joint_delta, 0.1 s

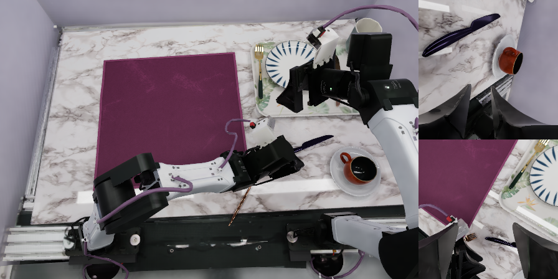R joints 3 77 71 -39 -31 -12, 334 -206 242, 57 55 -61, 54 -81 -22, 85. L joints -71 120 78 5 -10 -81, 192 -230 90, 44 -68 -59, 7 -63 78, 32. Camera -22 3 839, 36 0 -93, -2 -100 -1

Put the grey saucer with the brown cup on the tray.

L468612634525535399493
